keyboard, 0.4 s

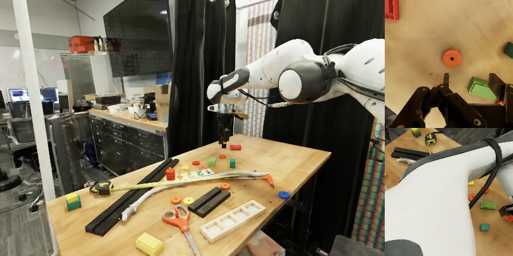R 141 326 945, -7 100 -1, 10 0 -99, 57. Camera 406, -1 24 97, 100 4 0

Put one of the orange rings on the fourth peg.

> d8 f22 w8 x1
